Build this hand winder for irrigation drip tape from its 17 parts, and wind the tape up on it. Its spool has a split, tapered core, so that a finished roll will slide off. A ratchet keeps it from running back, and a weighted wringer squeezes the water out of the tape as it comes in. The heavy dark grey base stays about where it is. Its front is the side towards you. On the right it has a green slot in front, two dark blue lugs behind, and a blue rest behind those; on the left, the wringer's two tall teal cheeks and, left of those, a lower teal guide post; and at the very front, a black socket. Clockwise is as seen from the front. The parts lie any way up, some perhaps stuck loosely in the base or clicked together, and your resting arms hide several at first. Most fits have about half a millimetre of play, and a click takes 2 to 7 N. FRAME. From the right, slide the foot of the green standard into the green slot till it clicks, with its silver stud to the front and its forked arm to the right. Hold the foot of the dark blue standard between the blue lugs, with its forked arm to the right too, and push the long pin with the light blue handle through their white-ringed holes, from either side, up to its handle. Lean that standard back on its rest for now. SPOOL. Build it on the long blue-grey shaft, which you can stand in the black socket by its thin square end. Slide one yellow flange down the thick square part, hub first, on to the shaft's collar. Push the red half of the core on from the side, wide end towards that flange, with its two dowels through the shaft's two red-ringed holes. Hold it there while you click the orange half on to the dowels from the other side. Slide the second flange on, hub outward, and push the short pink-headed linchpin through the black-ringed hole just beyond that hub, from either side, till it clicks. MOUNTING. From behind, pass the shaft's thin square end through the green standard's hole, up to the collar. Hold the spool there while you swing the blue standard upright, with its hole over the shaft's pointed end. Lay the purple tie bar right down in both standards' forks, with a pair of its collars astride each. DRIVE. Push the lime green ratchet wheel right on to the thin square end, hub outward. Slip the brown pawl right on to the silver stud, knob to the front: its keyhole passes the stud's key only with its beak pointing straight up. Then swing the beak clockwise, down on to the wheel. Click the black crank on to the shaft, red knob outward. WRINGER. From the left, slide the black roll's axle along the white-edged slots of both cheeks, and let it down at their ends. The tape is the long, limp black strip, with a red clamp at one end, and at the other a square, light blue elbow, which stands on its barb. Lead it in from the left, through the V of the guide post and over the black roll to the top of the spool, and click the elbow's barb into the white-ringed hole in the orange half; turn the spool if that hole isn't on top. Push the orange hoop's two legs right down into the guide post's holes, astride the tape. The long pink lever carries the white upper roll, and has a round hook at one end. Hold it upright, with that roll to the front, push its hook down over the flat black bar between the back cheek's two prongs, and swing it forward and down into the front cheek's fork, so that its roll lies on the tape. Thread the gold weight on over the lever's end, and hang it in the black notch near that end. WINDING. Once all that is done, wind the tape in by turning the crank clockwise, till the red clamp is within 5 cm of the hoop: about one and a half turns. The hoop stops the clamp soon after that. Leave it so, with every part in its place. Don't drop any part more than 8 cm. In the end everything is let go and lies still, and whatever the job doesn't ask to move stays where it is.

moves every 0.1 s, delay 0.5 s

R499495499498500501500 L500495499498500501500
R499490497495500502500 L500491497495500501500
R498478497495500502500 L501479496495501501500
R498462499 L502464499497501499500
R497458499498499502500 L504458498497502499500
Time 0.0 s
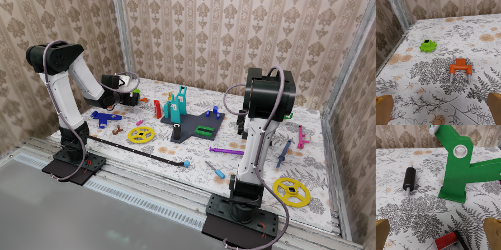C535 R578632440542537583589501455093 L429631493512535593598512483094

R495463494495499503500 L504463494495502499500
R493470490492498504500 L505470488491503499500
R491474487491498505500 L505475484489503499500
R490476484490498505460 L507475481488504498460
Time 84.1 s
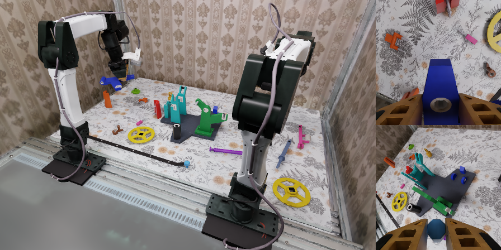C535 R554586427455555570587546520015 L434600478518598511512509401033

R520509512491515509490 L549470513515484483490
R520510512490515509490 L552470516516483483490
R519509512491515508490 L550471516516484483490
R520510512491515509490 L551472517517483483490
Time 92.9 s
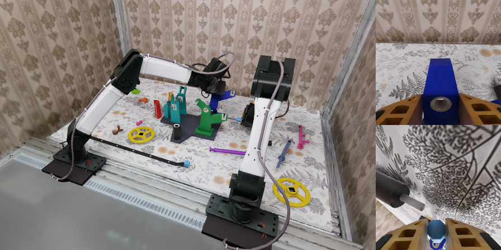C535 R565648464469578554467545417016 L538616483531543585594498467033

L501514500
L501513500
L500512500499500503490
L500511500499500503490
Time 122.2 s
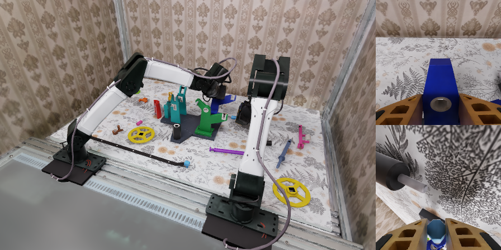C535 R559646466471578556467547418016 L539622484530546584594498467033

R498501501501500501490
R496501504502500502490
R496501505
R494501505
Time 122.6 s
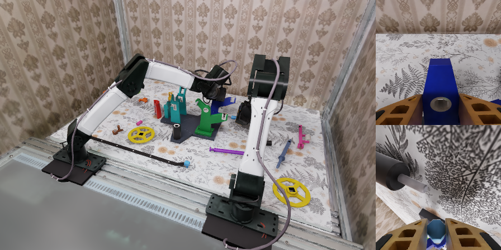C535 R559646466471578556467547418016 L539624484530547583594499467033

R492502505
R490502506
R490502507
R487501508
R485501509
R483501510
R482500510
R500500500500500500490
R500500500
hold
R497499502
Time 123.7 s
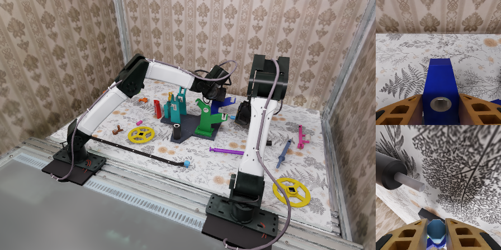C535 R558647467471578556466546418016 L539625484530547583594499467033

R494499503502498501490 L500499499
R491498504503496501490 L500499498
R491498505504495502490 L499499498
R492498505503496501490 L500499499
R492499504503496502490
R492499504503497502490 L499496500501500499490
R492499504503497502490 L499494501
R491499504502497502490 L498494500
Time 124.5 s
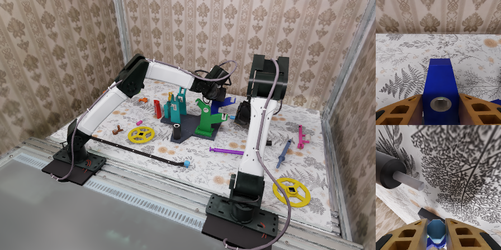C535 R558647467471578556466546418016 L539625484530547583594499467033

R491500503502497502490 L498495499
R491499503502497502490 L499496498500500500490
R491499503502498502490 L498498498
R491499503502498502490 L499498498499500502490
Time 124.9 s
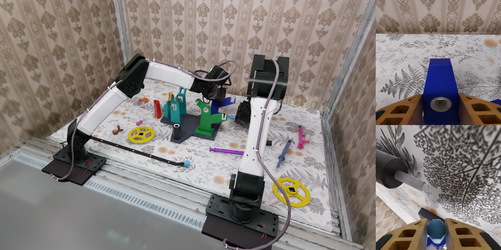C535 R558647467470577556467547418016 L539625484530546583594498467033

R491499503501498502490 L499498499
R491499503501498502490 L499498500
R490499503501498502490 L500497501500500501490
R490499503502498502490 L500497501
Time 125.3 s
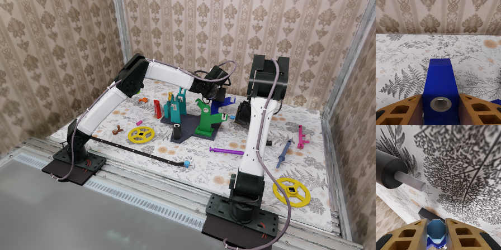C535 R558647467470577556467547418016 L539625484530546584594498467033

R490499504502498502490 L500498502
R490499503501498502490 L500496502
R490499504501498502490 L500494501500500500490
R489499504501498502490 L500494499
R489499504502498502490 L499495498
R489499504501498502490 L499497498
R489499504501498502490 L499500498499500502490
R489499504502498502490 L499499499
R488499504502498502490 L499498499500500501490
R488499504501498502490 L499499500
R488499504501498502490
R488499504501498502490
R488500504501498502490
R488499504501498502490
R488499504501498502490
R488499504501498502490
R488500504501498502490
R488499504501498502490
R488499504501498502490
R491499503501498501490
R494498502501499500490
R493498502
R495498502 L499497500
R497498501500499499490 L499495500
R499498501 L500494500
R501499501 L500494499
R500499502 L500496499
R500498502 L499497499
R500498501 L499498500
R500499501 L499497500
L499498500
L499497500
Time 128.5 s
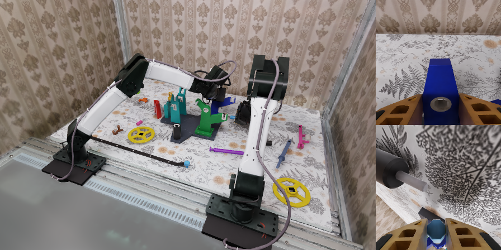C535 R558647467470577556468548418016 L539625484530546584594498467033

R500498501 L499497500
L499498500
L499498500
L499498500
L499498500
L499498500
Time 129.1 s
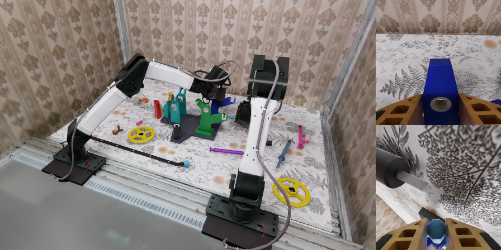C535 R558647467470577556469548418016 L539625484530546584594498467033

L499498500
L499498500
L499498500
L499498500
L499498500
L499498500
L499498500
L499498500
L499498500
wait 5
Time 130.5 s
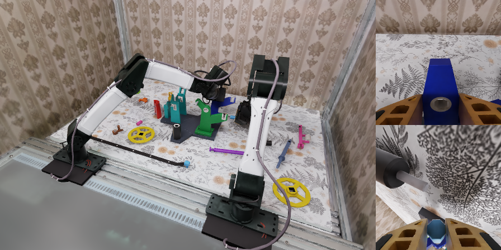C535 R558647467470577556468547418016 L539625484530546584594498467033

R500500500500501500490 L500500500499500501490
R499500500499501500490 L501501499498501501490
L500499499
R498500500498500501490 L500497499497501501490
R498500500 L501499498497501502490
R498500501 L501501496497501502490
R498500501499500501490 L503503496497502502490
R498501501 L503503498497502502490
R497501501498500501490 L503505499497502502490
R497501501 L503506499497502502490
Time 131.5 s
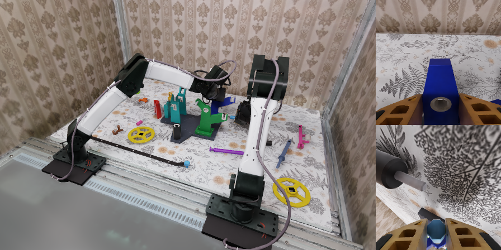C535 R558647467470578555468546417016 L539624484530546583595497468033

R497501501 L504506500497502502490
R497501502499500502490 L505507501498502502490
R497501502 L506504502498502501490
R496501502499499502490 L506502503
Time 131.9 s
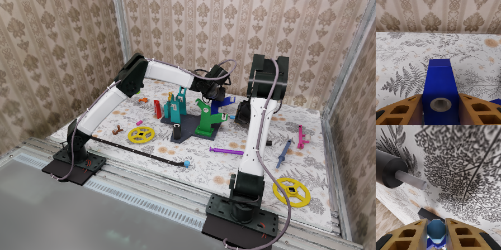C535 R558647467470579554468545417016 L539624483529548583595498468033

R496501502 L506499503
R496500502499499502490 L507496504500501499490
R496501502 L507495504
R496501502 L507493504501501497490
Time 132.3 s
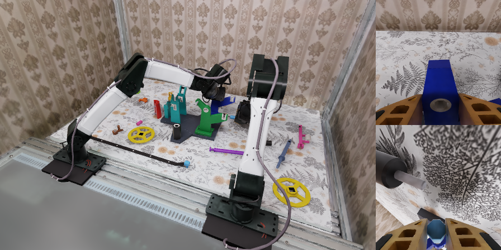C535 R558646467470580553467543416016 L538624483529549582595498468033

R495500502499499501490 L507492504502500496490
R495500503 L507493503502500496490
R495500503 L507495502502501496490
R495500502500499501490 L506498502502501497490
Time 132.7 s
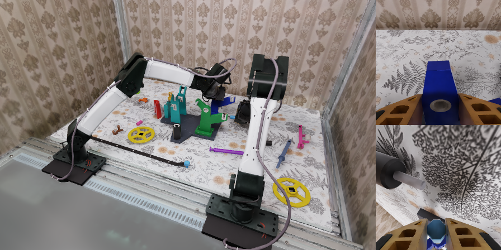C535 R558647467470580551467542415016 L538624483529551581594499467033

R495500503500499501490 L506502501
R495500503 L506504501
R494500503499499501490 L506505501502501498490
R495500502 L506506502
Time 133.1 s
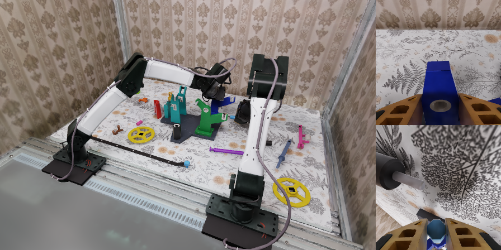C535 R558647467469581550467540415016 L538624483529551581594499467033

L506505503502501498490
R504499498499501501490 L506505504503501498490
R505499498 L506502504503501498490
R505499498 L506499504504501497490
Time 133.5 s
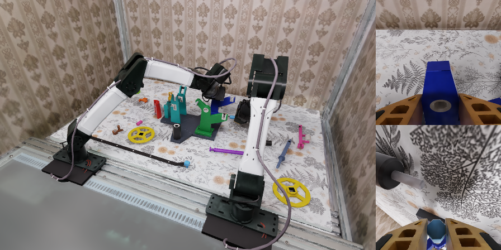C535 R557647467469581549467539414016 L538624483529551581594499467033

R504499498498501501490 L506496504504500496490
R503499499 L506494505504500496490
R501499499 L506494504504500496490
L506493503504500496490
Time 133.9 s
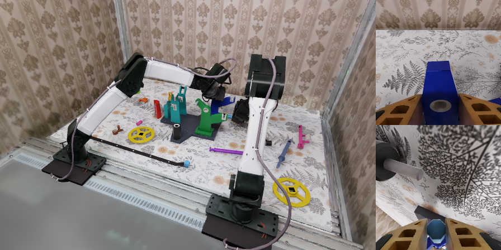C535 R555647468468581549467539414016 L538624483529550581594499467033

R501498500 L506496502504500496490
L505499501504501497490
L505502502503501498490
R500498501 L504504502503501498490
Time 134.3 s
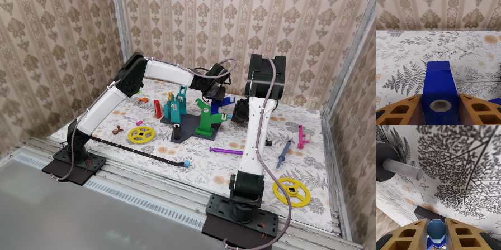C535 R555647468468582548467538413016 L538624482529550582594499467033

L505505502
L505504502
L505504502
L505504502
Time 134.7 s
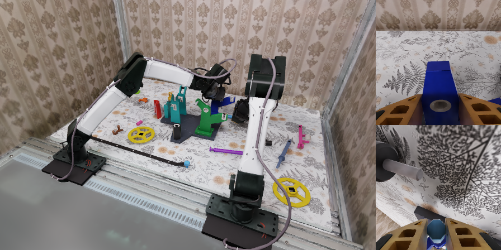C535 R555647468468582548467537413016 L538624482529549582594499467033

L505505502
L505505502
L505504503
L505505502
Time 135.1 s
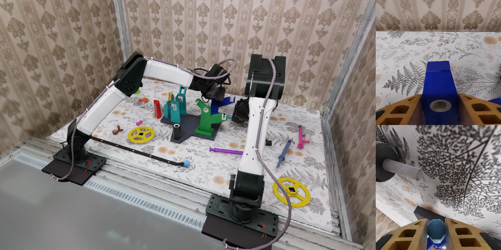C535 R555647468467582547467537413016 L538624482530549582594499467033

L504505502
L504505502
L503505502
R500500500 L500500500500500500490
hold
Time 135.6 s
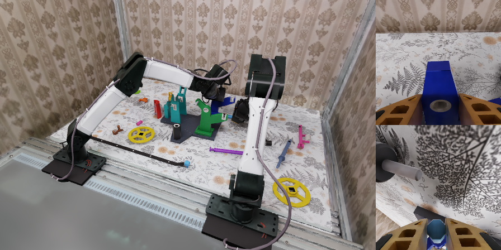C535 R555647468467582547467537413016 L538623482530547583594500466033

hold
hold
L502501503500500500508
L503502505
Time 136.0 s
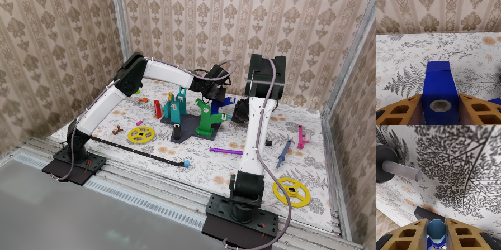C535 R555647468468582547466537413016 L539623482530547583594501465033

L505503507500501499500
L505502507
L506504509
L507505512
L508506514
L509508516
L509509517
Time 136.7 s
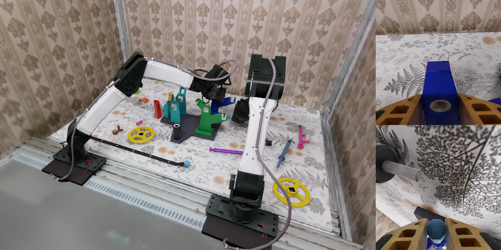C535 R555647468467582547466537413016 L539623482530547583594501465033

L508509517
L508510517499500497500
L508511517499500497500
L509511517499501497500
L508512517499500497500
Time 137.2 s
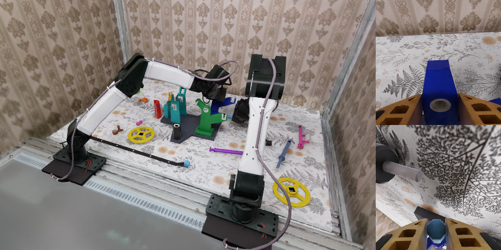C535 R555647468467582547466537413016 L539624483530546583593503465033

L507513516498500497500
L506515516498500497500
L506513515498500497500
L505512513498500497500
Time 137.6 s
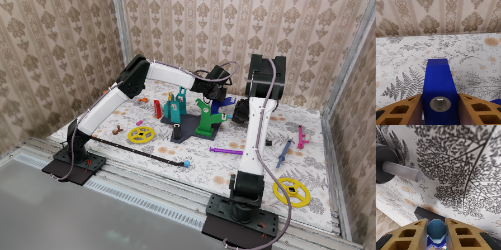C535 R555647468467582547466537413016 L540625485530546584594503465033

L505511512498500497500
L505511511
L505511511
L505511511
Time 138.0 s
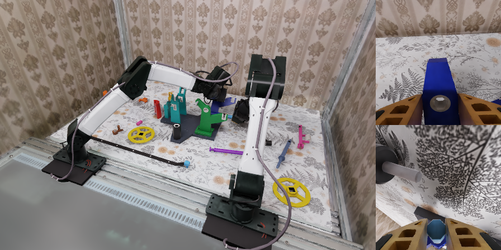C535 R555647468467582548466537413016 L540626487529546584594503465033

L504509509
L503505504
L502502501
L502501500
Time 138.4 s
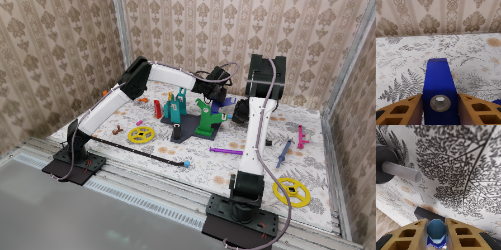C535 R555647468467582548466537413016 L541627487529546584594503465033

hold
hold
hold
hold
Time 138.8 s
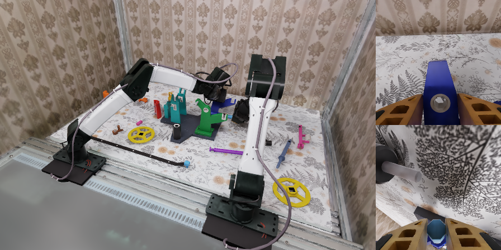C535 R555647468467582548466537413016 L541629490530547583594501465033

hold
hold
hold
hold
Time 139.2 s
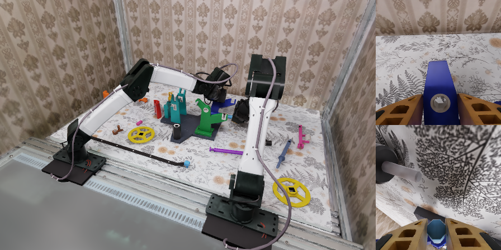C535 R555647468467582548466537413016 L541629490530547583594501465033

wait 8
L501500499500500500514
L501499499500500500512
L500500499500500501507
L499503498
L499504498
L499504498
L499504498
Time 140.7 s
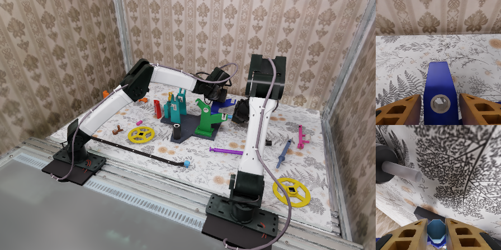C535 R555647468467582548467537413016 L542629490530547583594500466041

L499503498
L499502499
L499502498
L499502499
L498501499
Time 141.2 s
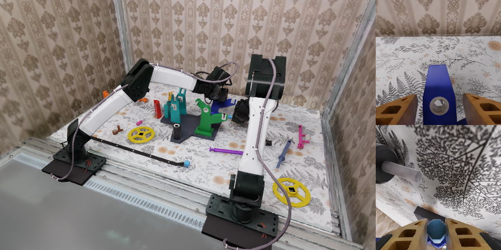C535 R555647468467582548467537413016 L542628490530546583594500466045

L498501500
hold
hold
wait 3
L496488496
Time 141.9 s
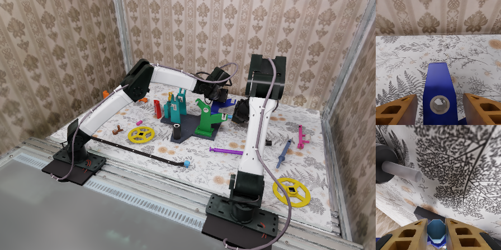C535 R555647468467582548467537413016 L542629490530547583594500466045

L492478492
L491471487
L491464485
L488454474499503499500
L484448464498506499500
L481448459497508499500
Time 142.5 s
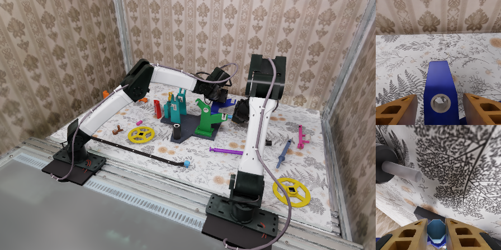C535 R555647468467582548467537413016 L541630490530548583594501466045

L476450474495511499500
L470456489492514501500
L468467499491515503500
L462471505491517505500
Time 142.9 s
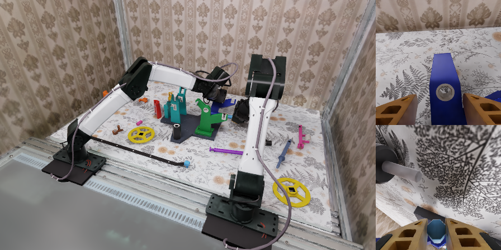C535 R555647468467582548467537413016 L538628487528550582594505465045

L459474506491518505500
L461476501491520505500
L463473495491521503500
L462472489492523501500
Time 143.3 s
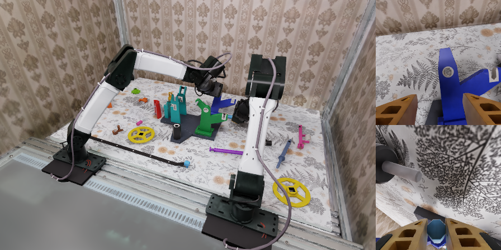C535 R555647468467582548467537413016 L532616479533554577590505457045

L462474486492523501500
L461473482493524499500
L462472479493524498500
L461475475493525497500
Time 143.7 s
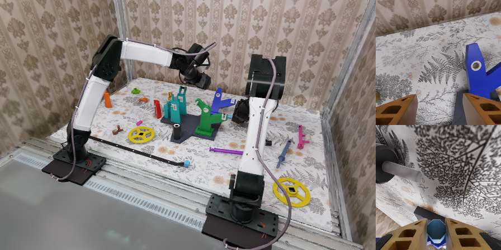C535 R555647468467582548467537413016 L518611485537563568585507448045

L461475471494525496500
L462476468495525494500
L462476465496525493500
L476480469497521493500
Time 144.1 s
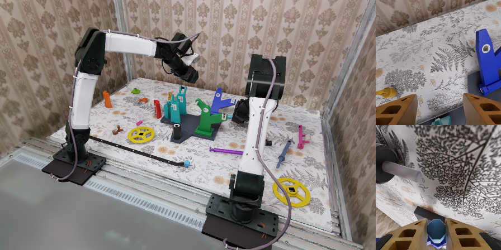C535 R555647468467582548467537413016 L505606486544569557576505435045

L478480466498521492500
L476481462498522491500
L468481458497523491500
L476479466499518491500
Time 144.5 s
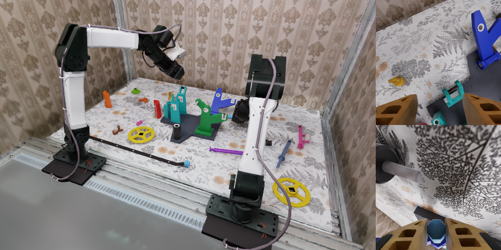C535 R555647468467582548467537413016 L491601483553572545564500423045

L479477462500519489500
L479481456500520488500
L472483452500521487500
L469478451502521485500
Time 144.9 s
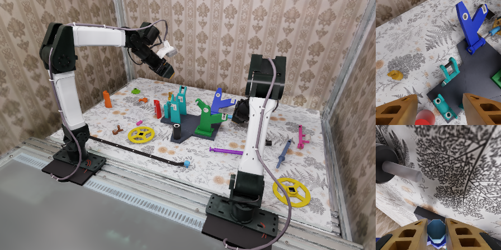C535 R555647468467582548467537413016 L482598478562571535552496415045

L473476449503521484500
L478479449503521484500
L488485458502518487500
L491488461502516488500
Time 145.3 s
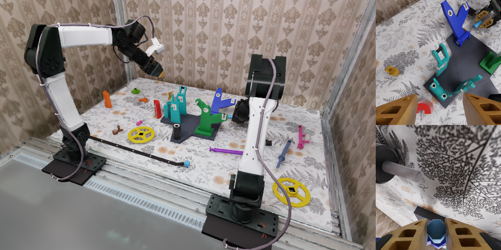C535 R555647468467582548467537413016 L473594472569567527542493409045

L492490463502514488500
L490490464502513488500
L491487465502512488500
L495488471501511490500
